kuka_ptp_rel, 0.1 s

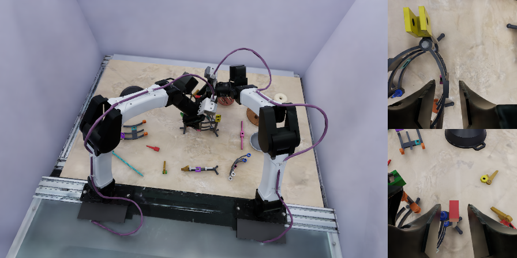R joints 17 120 86 -5 -66 -37, 431 -16 141, 3 96 -26, 100 -3 0, 37. L joints -39 114 90 -39 37 50, 315 -36 112, -8 -70 -71, -99 11 1, 34. Camera -118 -37 864, 47 3 -88, 10 -99 2

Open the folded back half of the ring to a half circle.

L: PTP_REL {A1 0.01, A2 -0.02, A3 -0.01, A4 0.06, A5 0.02, A6 0.02}
L: GRIP(33.3)
